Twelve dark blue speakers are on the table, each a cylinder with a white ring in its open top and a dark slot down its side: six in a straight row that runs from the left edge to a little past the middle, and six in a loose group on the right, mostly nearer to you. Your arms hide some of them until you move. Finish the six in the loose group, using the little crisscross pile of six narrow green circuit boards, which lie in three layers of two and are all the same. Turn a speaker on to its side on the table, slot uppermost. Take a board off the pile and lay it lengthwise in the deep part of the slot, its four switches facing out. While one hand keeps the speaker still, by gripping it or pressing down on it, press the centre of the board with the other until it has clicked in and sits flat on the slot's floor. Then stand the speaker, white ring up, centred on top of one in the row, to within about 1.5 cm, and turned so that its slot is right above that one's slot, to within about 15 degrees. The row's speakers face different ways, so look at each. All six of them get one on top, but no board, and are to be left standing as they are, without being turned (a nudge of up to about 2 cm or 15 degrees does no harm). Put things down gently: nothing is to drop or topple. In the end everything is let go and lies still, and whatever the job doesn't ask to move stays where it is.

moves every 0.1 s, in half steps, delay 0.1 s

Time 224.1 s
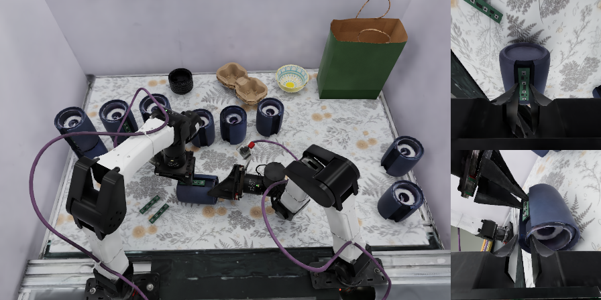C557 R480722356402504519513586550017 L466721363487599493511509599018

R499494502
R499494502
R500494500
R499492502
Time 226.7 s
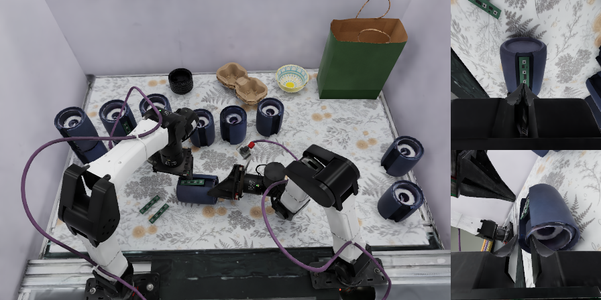C557 R480722356402504519513586549017 L467716363490600498511503599000

R501494503 L500540500487502506500
R501494503 L500546500487500506500
R501494503 L500544500490500506500
R500494500 L500540500492500505500
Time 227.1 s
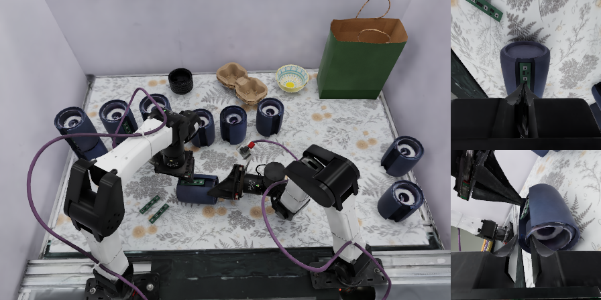C557 R480722356402504519513586549017 L467720362488599493512508599000

R500492500 L500540500492500505500
R500494500 L500538500492500505500
R500494500 L498536499494500503500
R500492500 L497532501495500504500
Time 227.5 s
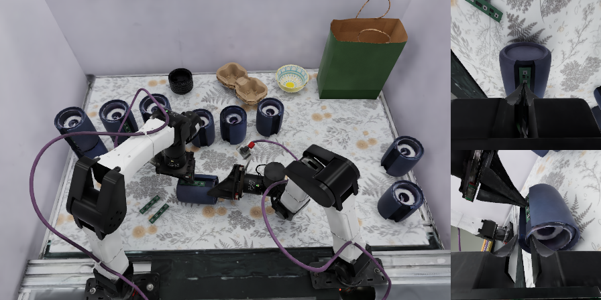C557 R480722356402504519513586549017 L467722362488599492512510599000

R500494500 L497526501
R500494500 L498526499
R500492500 L498526499
R500494500 L497516501499500502500
R500494500 L497506498
R500494500 L497484498505500499500
R500494500 L498464499510500494500
R500494500 L499448502516500493518
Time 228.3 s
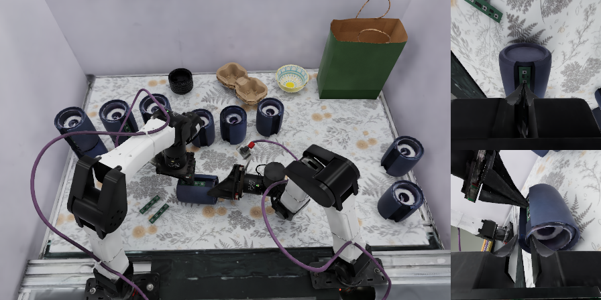C557 R480722356402504519513586549017 L467722362488599491512510599000

R500494500 L499432502519500491518
R500494500 L501432503521502492516
R502494501 L499438502518500492500
R500494500 L499456502513500494500
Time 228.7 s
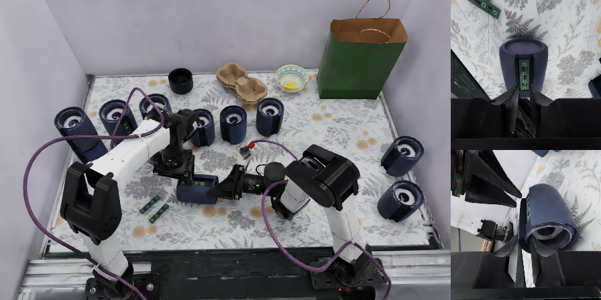C557 R480722356402504519513586549017 L467717363491600498512504599018

R500492500 L497468501509500496500
R500492500 L499474502506500497500
R501494503 L500474500506500497500
R500492500 L500474500506500497500
R500492500 L500474500506500497500
R500494500 L500476500506500497500
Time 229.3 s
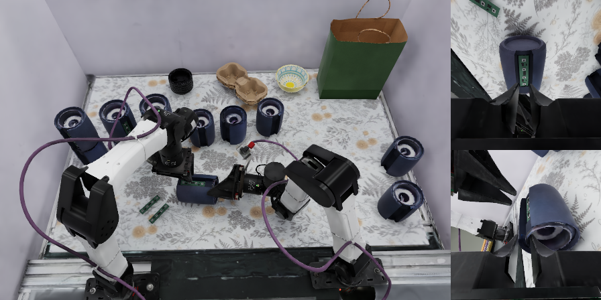C557 R480722356402504519513586549017 L467715363492600500512501599018

R502494501 L499480502
R500494500 L499488502
R500492500 L501494503
R500494500 L502498504
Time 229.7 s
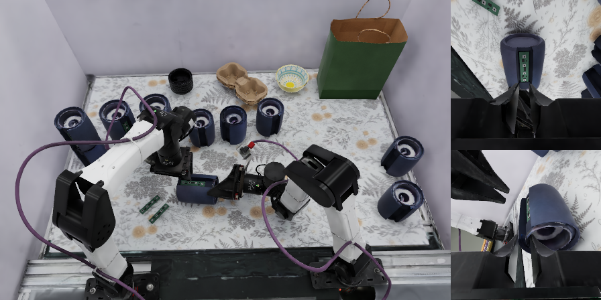C557 R480722356402504519513586549017 L467712362493600502512499599018

R500492500 L502500504
R500494500
R500492500
R500492500
R500494500 L496498500502506501516
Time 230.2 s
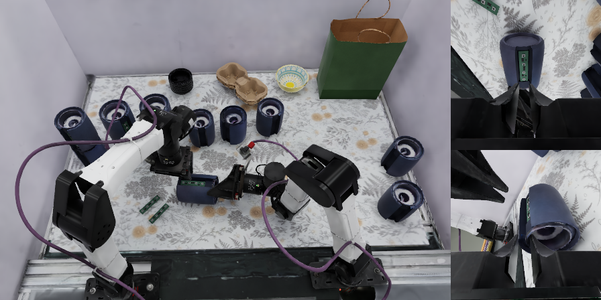C557 R480722356402504519513586549017 L467712362493600502512499599018

R500494500 L491494499503512502516
R500494500 L479486497510526503512
R500494500 L469476493514536504500
R500494500 L460470493520546505500
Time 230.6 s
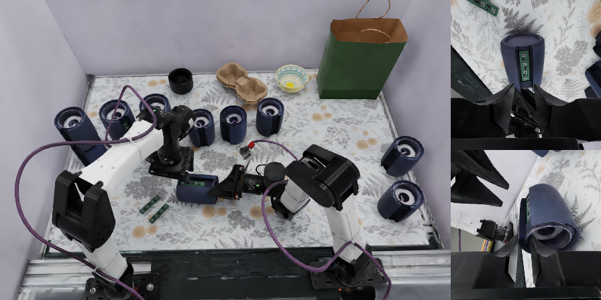C557 R480722356402504519513586549017 L467711362493600504519498598034

R500494500 L451474492521550508500
R500494500 L451484492520552509500
R500492500 L455492497517554510500
R500492500 L461496500517554510500
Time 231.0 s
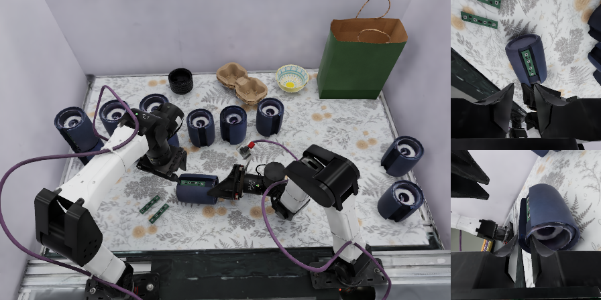C557 R480722356402504519513586549017 L461704359495599515541489591034

R500494500 L464496502520556509500
R500492500 L467498504520556509500
R500494500 L468498507521556508500
R500494500 L473498510519556507500
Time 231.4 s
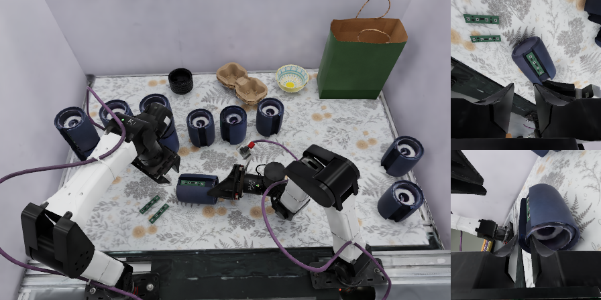C557 R480722356402504519513586549017 L456702358498597523563483576034

R500494500 L475502511520556505500
R500494500 L481504509519558504500
R500494500 L482506510518558501500
R500492500 L486506512518560501500
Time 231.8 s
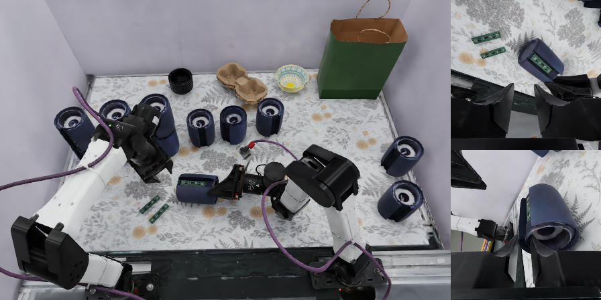C557 R480722356402504519513586549017 L452701358502595530580480556034

R500494500 L486508515519560500500
R498494499 L487510513519560500500
R500492500 L487510513520560498500
R500478500 L486512515520560498500
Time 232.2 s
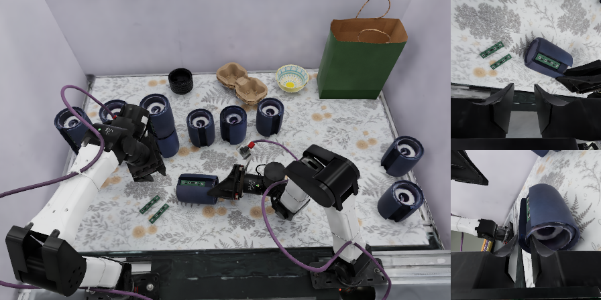C557 R480722356402504519513586549017 L447701358510593535593479529034

R500464500 L485514517521560496500
R500444500 L484516519521562496500
R500426500 L483518518519562495500
R501420498497496501490 L483518518522564494500
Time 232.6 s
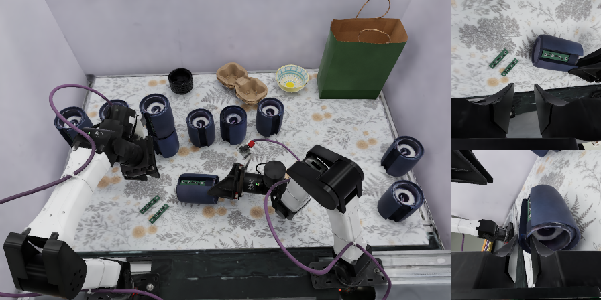C557 R480720356402505519514586548017 L443702358519591536597478507034

R498416499492490502490 L481520517522564494500
R499422497486484496490 L482524515520560493500
R501432498482480492490 L484524516520558493500
R498438499480478486490 L491522516516548493500
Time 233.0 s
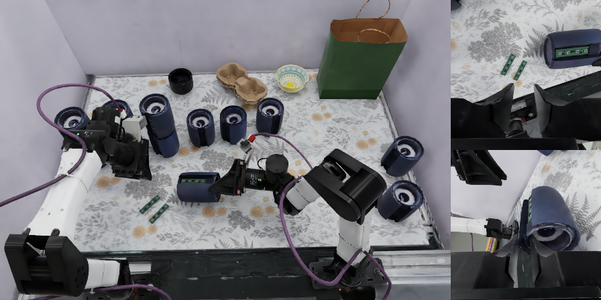C557 R482713355402508516515587546017 L438704359529589536595477480034

R498438499481476484490 L496524514513538494500
R499440495485474482490 L505522512509526493500
R502444489488472481490 L508522510504518493500
R505450484489472480490 L508520510502510492500
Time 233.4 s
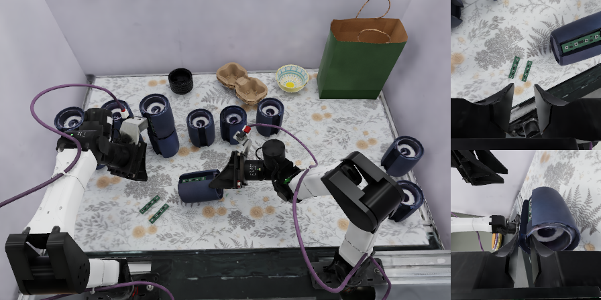C557 R482710356402518509520589540017 L436704359535587536591479464034

R508454479489470480490 L507518511502506492500
R510454476489468480490 L506518510500504493500
R511452474489466480490 L506518510500502493500
R515448471490466482490 L507516509500502493500
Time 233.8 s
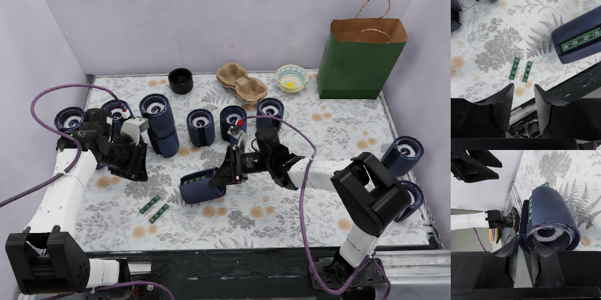C557 R482709357405532500529587540017 L437705360537586535589478461034

R515446467490464482490 L505510508
R518448462490464482490 L504502505
R519452456486462480490 L502498504
R521456452484460479490
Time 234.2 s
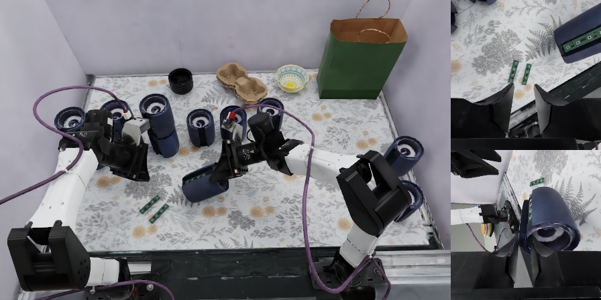C557 R483706358409541495534582546017 L437707361539585535588476460034

R523464449481460477490
R523472446479460476490
R526474441479460473490
R528474440481460470490
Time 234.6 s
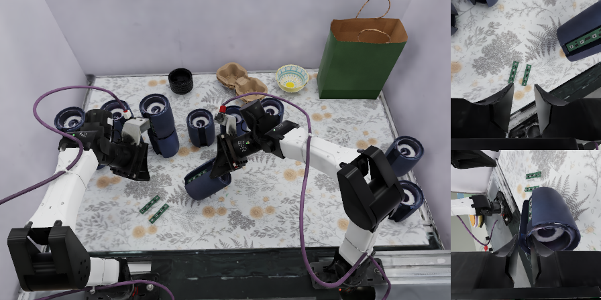C557 R484704360415551488538575554017 L437707361539585535588476460034

R531470439484462468490
R532468438489460463490
R535470432491458460490
R540472433490460457490
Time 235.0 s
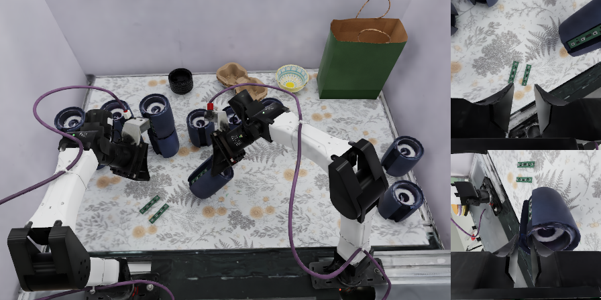C557 R484704361426564482539564566017 L437707361539585535588476460034

R545476431492460454490
R554478432495462453490
R557478434497464450490
R563478437500466449490
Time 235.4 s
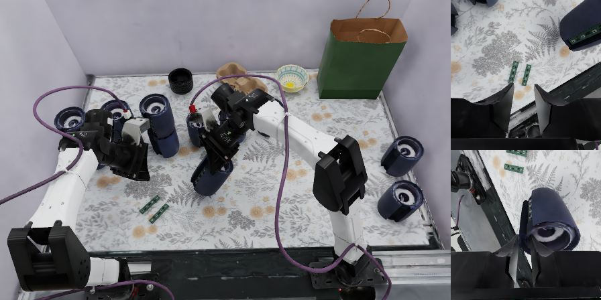C557 R484703362440578481537548580016 L437707361539585535588476460034

R565478441503468448490
R570482444504468449490
R574486449507468448490
R579492453508468447490
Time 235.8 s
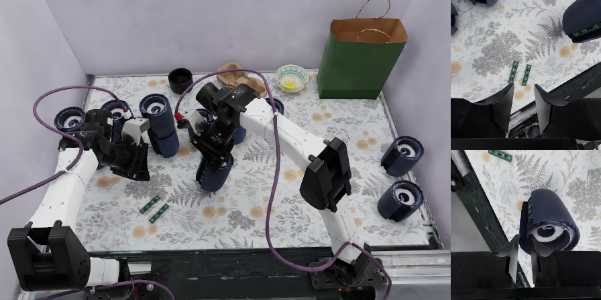C557 R484703363455589487531529591016 L437707361539585535588476460034

R581494462511468446490
R584500468513466447490
R587504475514466448490
R587508475510470452490
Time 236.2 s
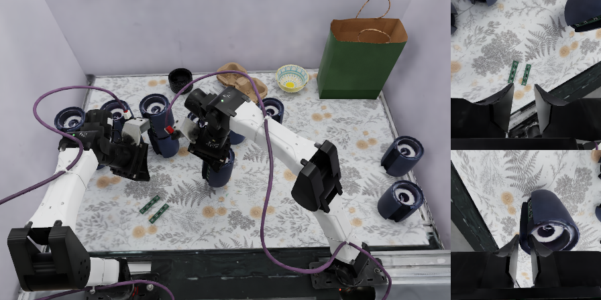C557 R486705365469595496520510597016 L437707361539585535588475460034

R583512473503474455490
R581516469497480459490
R577512464495482462490
R572504464493486465490
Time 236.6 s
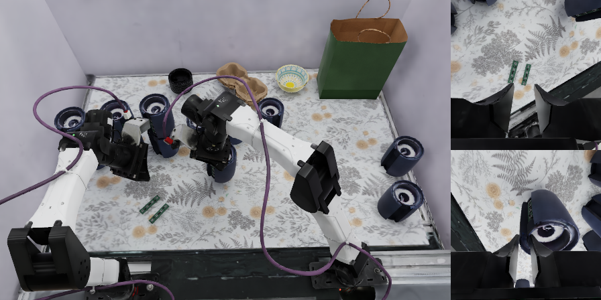C557 R488708368477597503510500600016 L437707361539585535588475460034

R569502462492490467490
R568498459490492469490
R568502456490494469490
R569498455490494469490
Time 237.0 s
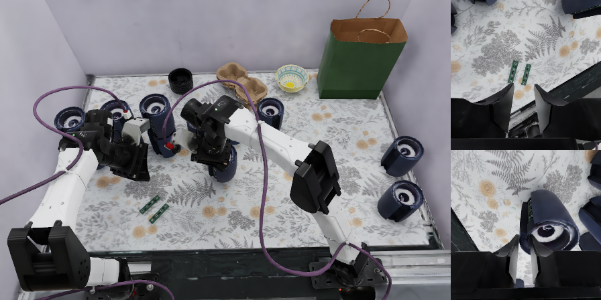C557 R489712369480598504506497600016 L437707361539585535588475460034

R569488455489496471490
R568478456488496472490
R567474458490498473490
R568472456488498472490
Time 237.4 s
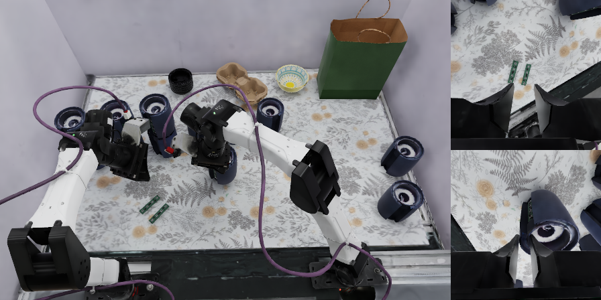C557 R489714369481598504504497600016 L437707361539585535588476460034

R570474456488498472490
R569474455488498472490
R567474454487500474490
R564474454485500477490
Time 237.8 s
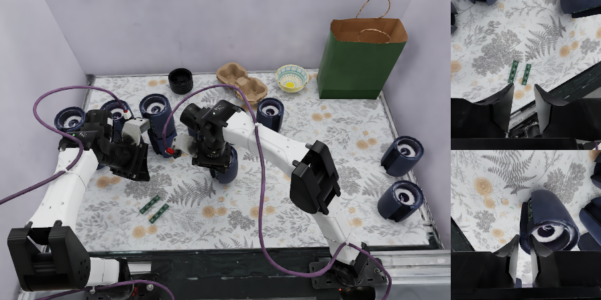C557 R490714369484599505503495600016 L437707361539585535588476460034

R558476457486500480490
R550484462485500482490
R544496468485500482490
R537506473487500483490
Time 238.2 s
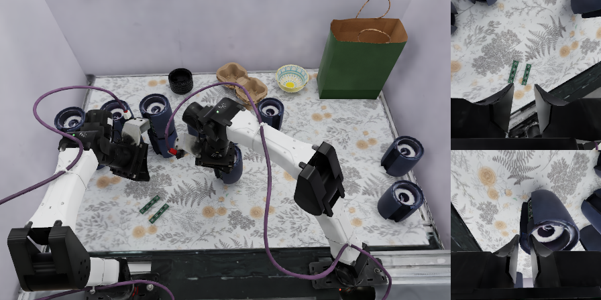C557 R493710366486599505503496600016 L437707361539585535588476460034

R528510480488502486490
R520508486491502488490
R513508489493502491490
R508508495494502494490
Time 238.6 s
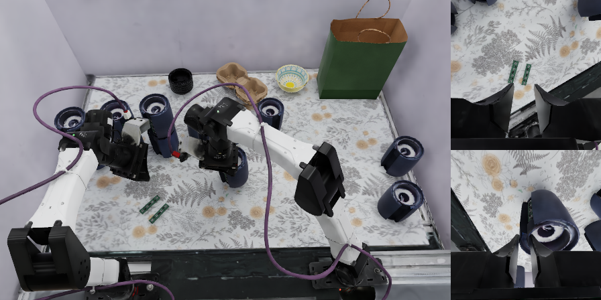C557 R497710363491600500503500600016 L437707361539585535588476460034

R503508499
R498508503
R495508504
R496510502
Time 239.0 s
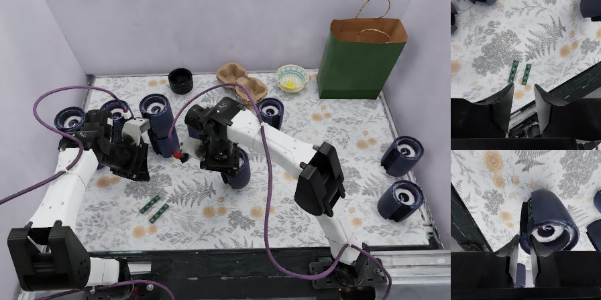C557 R497709363492600500503500600016 L437707361539585535588476460034

R497512501
R498512499
R498510499
R499506497
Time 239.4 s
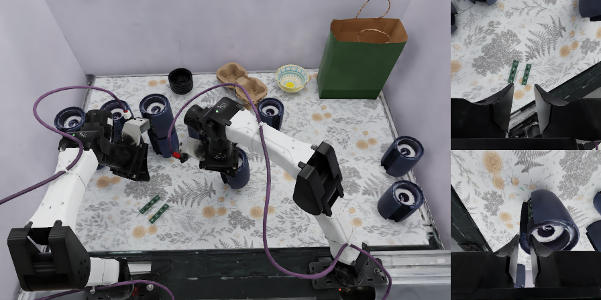C557 R497710363492600499503501600016 L437707361539585535588476460034

R498500499
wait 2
R501500498501494503490
R502502497499490506490
R505508496498480511490
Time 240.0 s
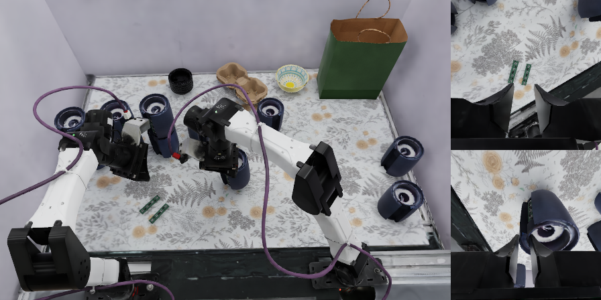C557 R497711363493600499503501600016 L437707361539585535588476460034

R509514493497468517490
R510508494497464521490
R508492498501464526490
R502480504504472525490
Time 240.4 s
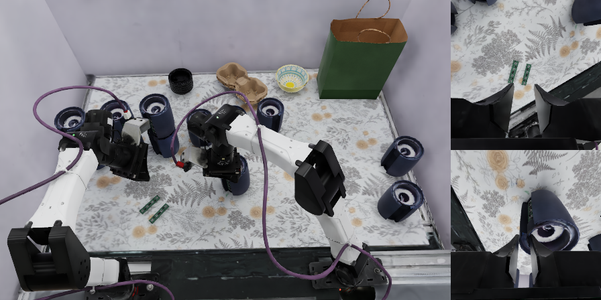C557 R499717362491599493492506599016 L437707361539585535588476460034

R497486501504478521490
R494492499504484516490
R495500497504490514490
R495500497503492511490
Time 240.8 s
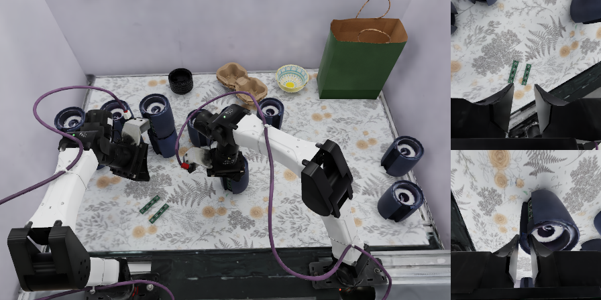C557 R499717363486599493484504599016 L437707361539585535588476460034

R495500497503494511490
R494500499501494510490
R494500499501494510490
R494500499501494510490
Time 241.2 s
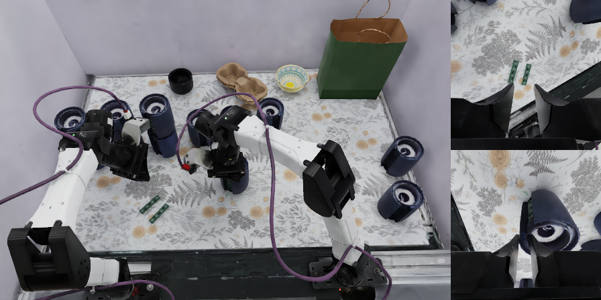C557 R499718363486599494483504598016 L437707361539585535588476460034

R494500499501494510490
R494500499501494510520
R494500499501494510520
R494500499501494510518
R499510495
